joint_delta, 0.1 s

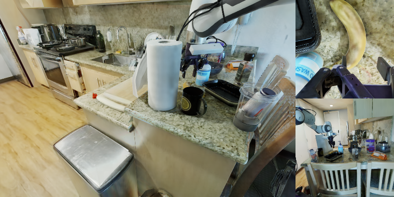R joints 6 23 -5 -92 0 120 25, 694 6 94, 8 -4 -100, 43 90 0, 54. Camera 266 594 381, 69 -51 -52, -60 -80 -2

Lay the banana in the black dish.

R500511500459501559505499
